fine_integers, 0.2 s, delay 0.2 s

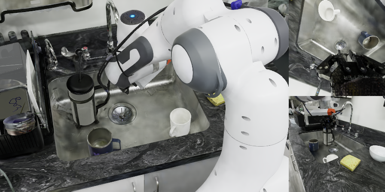R 568 115 72, 17 0 -99, -54 83 -10, 40. Camera -284 312 1001, 64 -19 -75, -27 -96 1
56760,11502,7213,-8604,28508,-804,3971

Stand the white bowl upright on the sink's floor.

62874,-8157,8293,-9749,28487,-2505,4036
